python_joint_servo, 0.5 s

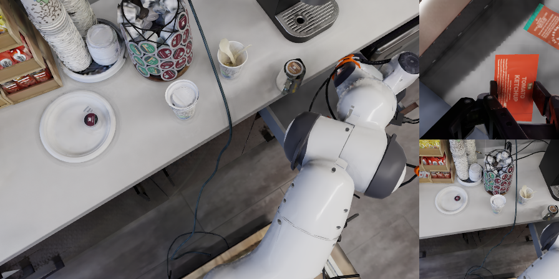R joints -53 63 -15 -81 24 142 -36, 296 -635 -108, 1 0 -100, 67 74 1, 45. Camera 163 25 1086, 23 -13 -96, -49 -87 0
arm.servo_j([-0.918, 1.102, -0.258, -1.417, 0.416, 2.482, -0.633])
arm.gripper.move(0.045)

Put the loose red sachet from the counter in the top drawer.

arm.servo_j([-0.938, 1.245, -0.266, -1.233, 0.401, 2.434, -0.615])
arm.gripper.move(0.006)
